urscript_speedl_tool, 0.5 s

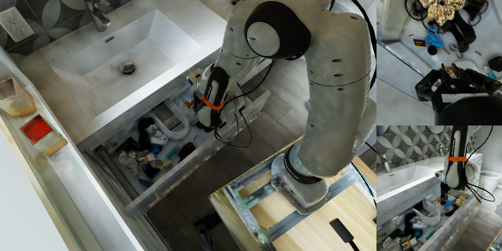R 32 940 581, -20 95 23, -7 22 -97, 30. Camera 789, 0 89 45, 100 0 0

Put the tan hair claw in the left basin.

speedl(in_tool([-0.001, -0.001, 0.001, 0.00, 0.00, 0.00]), a=5)
rq_move(255)
